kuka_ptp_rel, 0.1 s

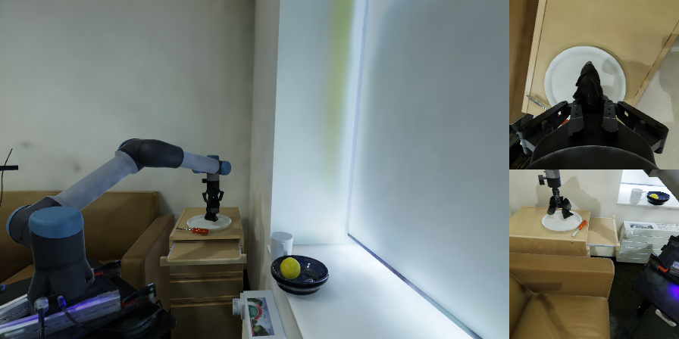R joints -173 -29 43 -103 -90 -58, 826 237 114, -1 -1 -100, 91 -42 -1, 26. Camera -216 -844 527, 80 59 -13, 60 -80 1

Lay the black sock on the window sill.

PTP_REL {A1 0.03, A2 -0.04, A3 -0.08, A4 0.05, A5 0.00, A6 0.03}
GRIP(0.1)
